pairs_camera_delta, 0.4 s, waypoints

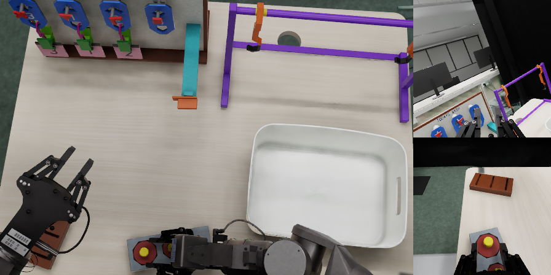R -90 205 903, -87 7 50, 9 -96 28, 34. L -167 31 655, 61 -79 -4, 79 60 17, 21. Camera 975, 0 -28 -96

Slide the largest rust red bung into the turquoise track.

R: position x=-17 y=+1 z=+12 rotation rx=+0.1 ry=+0.3 rz=+0.0 grip=+1 | L: position x=+0 y=+0 z=+0 rotation rx=+0.1 ry=+0.0 rz=+0.0 grip=+1
